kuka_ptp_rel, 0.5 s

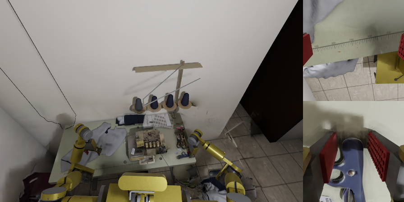R joints -52 68 -146 88 42 -95 -52, 489 -352 17, 0 0 -100, -98 -20 0, 34. L joints -122 -83 109 -117 -26 144 -32, 402 435 165, -2 1 -100, -3 -100 -1, 83. Camera -104 -35 1294, 70 2 -72, 3 -100 0

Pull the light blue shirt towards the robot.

R: PTP_REL {A1 3.64, A2 -0.82, A3 1.49, A4 3.24, A5 3.35, A6 -5.30, A7 0.85}
R: GRIP(50.5)
